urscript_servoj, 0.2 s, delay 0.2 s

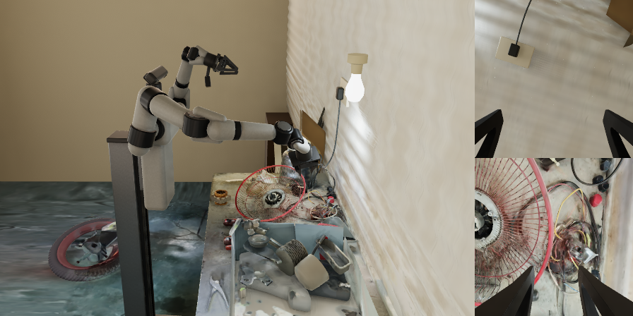R joints -75 36 -63 -69 20 -1 -67, 568 -107 189, 11 49 -87, 95 19 23, 39. L joints 30 83 128 -128 25 -46 -87, 273 242 498, 93 -2 -36, -9 95 -31, 89. Camera 475 -1756 837, -9 94 -34, 100 10 0
servoj([-1.3083, 0.6326, -1.1055, -1.1975, 0.3406, -0.0107, -1.1639]) # right
rq_move(145) # right
servoj([0.5276, 1.4442, 2.2260, -2.2264, 0.4293, -0.7954, -1.5243]) # left
rq_move(3) # left

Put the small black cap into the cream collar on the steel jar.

servoj([-1.2475, 0.6651, -1.0478, -1.0633, 0.3213, -0.1154, -1.2662]) # right
rq_move(143) # right
